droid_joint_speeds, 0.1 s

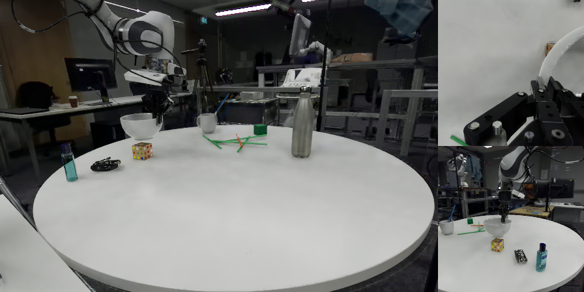R joints 2 20 8 -114 10 133 -13, 593 128 146, -4 15 -99, -27 95 15, 7. Camera 65 -584 300, 74 61 -28, 63 -78 -3

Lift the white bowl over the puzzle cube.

[0.04, 0.09, 0.00, 0.02, -0.04, 0.05, 0.02, 1.00]
